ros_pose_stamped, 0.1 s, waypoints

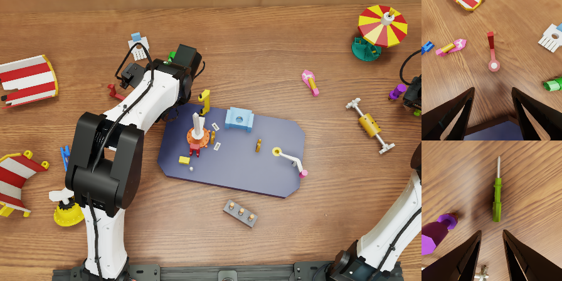R 399 -504 40, 0 -17 -99, -56 -81 14, 35. L 423 197 62, 25 53 -81, 85 -52 -8, 61. Camera 30 36 886, 33 -1 -94, -2 -100 0
right_pose: {position: {x: 0.3988, y: -0.5042, z: 0.0402}, orientation: {x: 0.952, y: -0.293, z: 0.023, w: 0.083}}
right_gripper: {position: 0.0352}
left_pose: {position: {x: 0.4230, y: 0.1974, z: 0.0621}, orientation: {x: -0.836, y: -0.455, z: -0.248, w: 0.181}}
left_gripper: {position: 0.0614}

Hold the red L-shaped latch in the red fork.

right_pose: {position: {x: 0.4061, y: -0.5131, z: 0.0509}, orientation: {x: 0.947, y: -0.304, z: 0.041, w: 0.100}}
right_gripper: {position: 0.0363}
left_pose: {position: {x: 0.4383, y: 0.2152, z: 0.0568}, orientation: {x: -0.805, y: -0.488, z: -0.279, w: 0.190}}
left_gripper: {position: 0.0625}
